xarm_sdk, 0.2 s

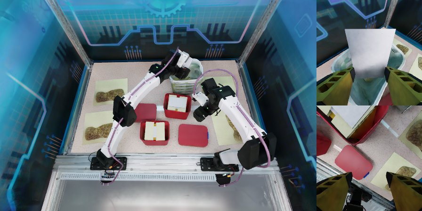R 239 -217 160, 13 10 -99, 62 -79 0, 73. L 497 -111 228, 62 -52 -59, -65 -76 0, 63. Camera -155 -9 975, 48 4 -88, 1 -100 -4
right.set_servo_cartesian([238.9, -217.0, 160.5, -179.9, -9.4, 38.2])
right.set_gripper_position(668)
left.set_servo_cartesian([497.0, -111.3, 227.9, -179.8, -53.7, -40.4])
left.set_gripper_position(572)

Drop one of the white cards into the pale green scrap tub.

right.set_gripper_position(677)
left.set_servo_cartesian([503.2, -114.3, 238.8, -180.0, -56.7, -39.8])
left.set_gripper_position(478)
